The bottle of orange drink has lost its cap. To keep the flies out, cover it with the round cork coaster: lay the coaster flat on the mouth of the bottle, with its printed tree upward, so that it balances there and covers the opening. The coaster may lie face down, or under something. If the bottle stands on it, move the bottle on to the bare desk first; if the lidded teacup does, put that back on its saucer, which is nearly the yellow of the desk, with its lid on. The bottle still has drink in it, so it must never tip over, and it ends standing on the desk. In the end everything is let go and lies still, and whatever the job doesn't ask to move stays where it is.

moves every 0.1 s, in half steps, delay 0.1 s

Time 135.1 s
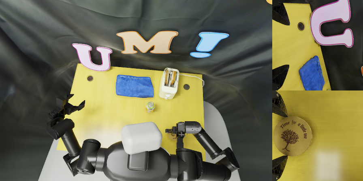C570 R581845280500600500400500509091e625747224 L404785341538556573588501453092e420777228

R500494502
hold
hold
R497494508e502498504
R486478530504504501500e504496516
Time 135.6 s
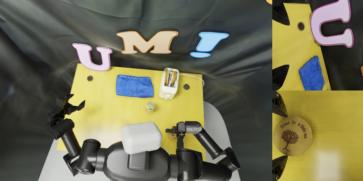C570 R581843281500600500400500509091e626746225 L404785341538556573588501453092e420777228

R471458556509506505500e506492531
R459438574511508505500e508486545
R456424578510512503500e509480555
R457412574506512503500e512474559
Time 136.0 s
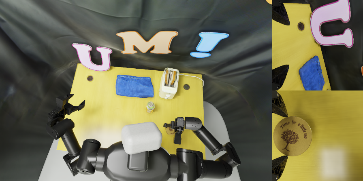C570 R574834292497600505401497516091e627744231 L404785341538556573588501453092e420777228

R465408561502512502500e512466559
R476410549500514498500e511460555
R484416530498514496500e512456547
R492424517496514497500e511456537
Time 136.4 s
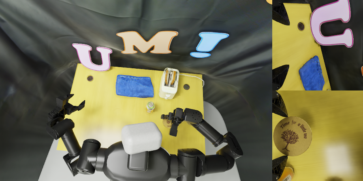C570 R568816302497600504404496527091e629738243 L404785341538556573588501453092e420777228

R499436506493512495500e508462529
R502454502493508495500e505470522
R502472500e503482512
R502488502e502492504
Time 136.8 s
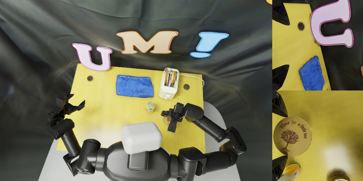C570 R567805303500600500406500534091e630731248 L404785341538556573588501453092e420777228

hold
hold
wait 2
R493494511500506500500e497502510
R475480539500514502500e486506534
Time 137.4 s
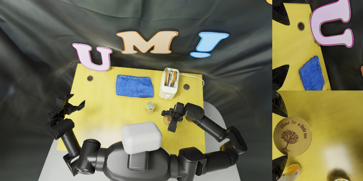C570 R567804303501600500406501535091e630730250 L404785341538556573588501453092e420777228

R453464573502522504500e474508566
R441448590502528504500e465498587
R440438586502526500500e460486594
R453442571502520498500e460476584
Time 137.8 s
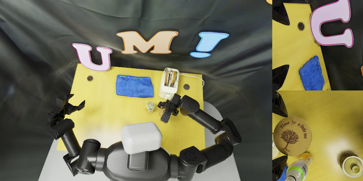C570 R558796317499600499414499551091e625731261 L404785341538556573588501453092e420777228

R468460546502512498500e473478554
R489482522e487490524
R499496504
hold
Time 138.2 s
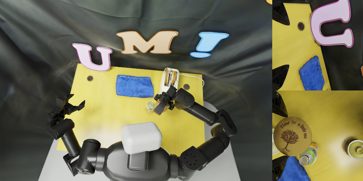C570 R553789324500600500418500558091e620728272 L404785341538556573588501453092e420777228

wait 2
R489504505
R479506511
R473506511
R479504509e489478524
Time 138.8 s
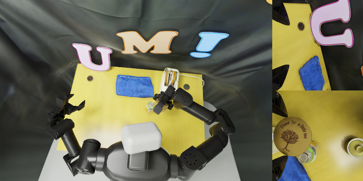C570 R550790325500600500418500558091e619728273 L404785341538556573588501453092e420777228

R479504509e491470525
R479504513
R475506511
R475506511
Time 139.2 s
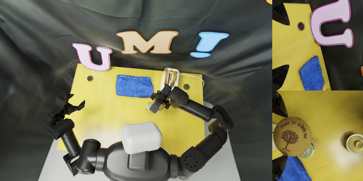C570 R545791327500600500418500558091e616725278 L404785341538556573588501453092e420777228

R479506511e485480522
R481504510e487474522
R487502510
R485502508
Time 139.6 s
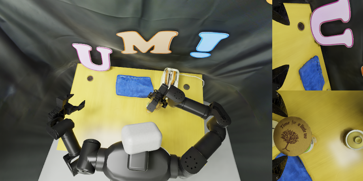C570 R541792329500600500418500558091e613723282 L404785341538556573588501453092e420777228

R485504508
R491502507e492480513
R493504505e495476511
R497504504
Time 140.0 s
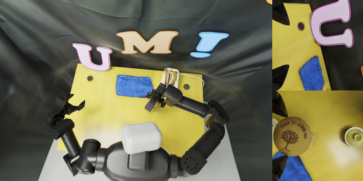C570 R539793330500600500418500558091e611722284 L404785341538556573588501453092e420777228

R493506505
R493506505
R493506505
R493506505e493484509
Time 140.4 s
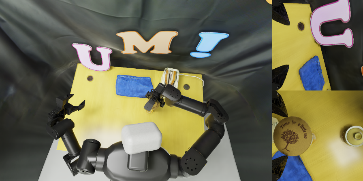C570 R538794330500600500418500558091e610721285 L404785341538556573588501453092e420777228

R492508503e493482511
R495504505
R495506505
R494504503
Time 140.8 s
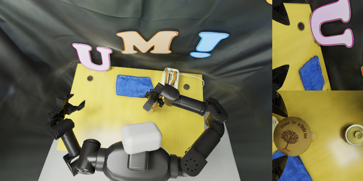C570 R536795331500600500418500558091e609719286 L404785341538556573588501453092e420777228

R498506502
R498508502
R498510500
R498510500e497490504
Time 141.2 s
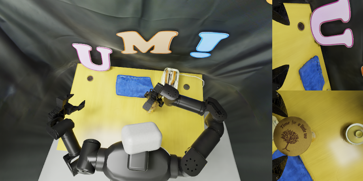C570 R536796331500600500418500558091e609719287 L404785341538556573588501453092e420777228

R500506500e497488504
hold
hold
hold
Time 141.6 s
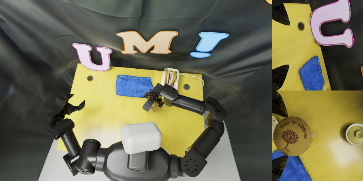C570 R536797331500600500418500558091e609718287 L404785341538556573588501453092e420777228

hold
R498500500500500500514
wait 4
R502496504
R503494506
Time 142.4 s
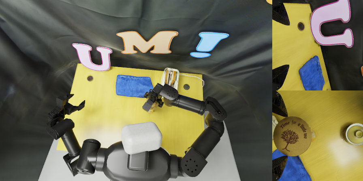C570 R536797331500600500418500558092e608718287 L404785341538556573588501453092e420777228

R505486509
R507478511
R508472513
R507470511
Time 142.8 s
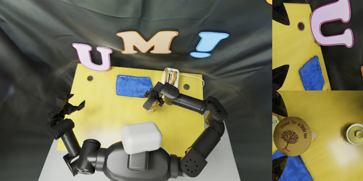C570 R537795333500600500418500558092e609716287 L404785341538556573588501453092e420777228

R507470511
R507470511e502472502
R507470511e502470502
R507476509
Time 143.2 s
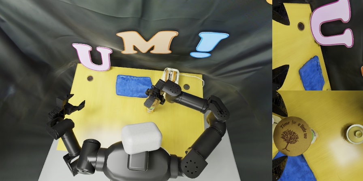C570 R537789334500600500418500558092e609713287 L404785341538556573588501453092e420777228

R507478507
R507476507
R507472511
R505482507
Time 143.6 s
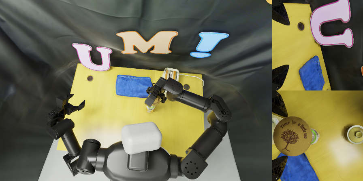C570 R539784336500600500418500558092e609710288 L404785341538556573588501453092e420777228

R502492504e500486500
Re500490500
hold
hold
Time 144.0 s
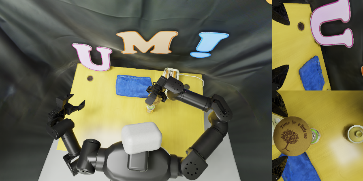C570 R539782337500600500418500558092e609708288 L404785341538556573588501453092e420777228

hold
R497510494500498500494
R495520491500500500494
R492526485498500500492
R490528485498500500504
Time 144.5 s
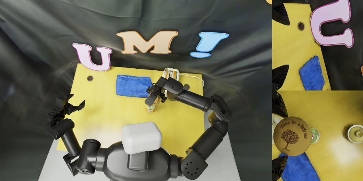C570 R539784336500600500418500558091e609709288 L404785341538556573588501453092e420777228

R490526485
R490524485
R493516491
R493514491e496494502
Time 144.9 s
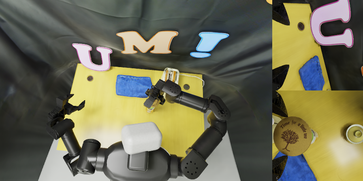C570 R537789334500600500419500558091e609711288 L404785341538556573588501453092e420777228

R493516491e496496502
R495516491
R495516493
R495516491
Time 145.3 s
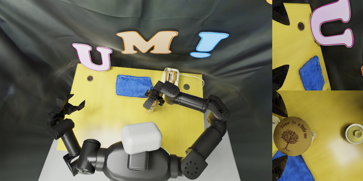C570 R536792332500600500419500558091e609711288 L404785341538556573588501453092e420777228

R495512493
R496510497
R496512499
R498512498
